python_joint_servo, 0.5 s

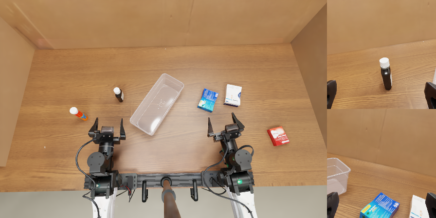R joints 7 1 1 -3 -2 -10, 243 -218 203, 99 15 -2, 15 -97 18, 95. L joints 2 2 2 -5 2 10, 246 248 192, 100 -1 -9, -2 -99 -17, 95. Camera 52 27 912, 32 -1 -95, -3 -100 0
right.servo_j([0.120, 0.012, 0.014, -0.044, -0.035, -0.176])
right.gripper.move(0.095)
left.servo_j([0.032, 0.031, 0.035, -0.088, 0.031, 0.169])
left.gripper.move(0.095)

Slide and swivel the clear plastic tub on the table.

left.servo_j([-0.215, 0.248, 0.179, -0.227, -0.064, 0.144])
left.gripper.move(0.042)
